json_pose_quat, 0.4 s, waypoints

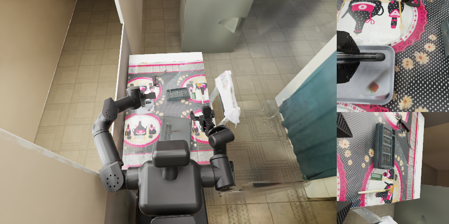R 487 -230 151, 82 12 -56, 15 -99 0, 108. L 626 186 44, 37 3 -93, -92 -9 -37, 17. Camera -117 1 1301, 46 -1 -89, -4 -100 -1
{"right": {"position": [0.487, -0.230, 0.151], "rotation": [0.034, -0.881, -0.065, -0.468], "gripper": 0.108}, "left": {"position": [0.626, 0.186, 0.044], "rotation": [0.137, -0.727, 0.660, -0.130], "gripper": 0.017}}

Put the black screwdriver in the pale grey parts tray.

{"left": {"position": [0.627, 0.186, 0.031], "rotation": [0.139, -0.724, 0.664, -0.127], "gripper": 0.000}}
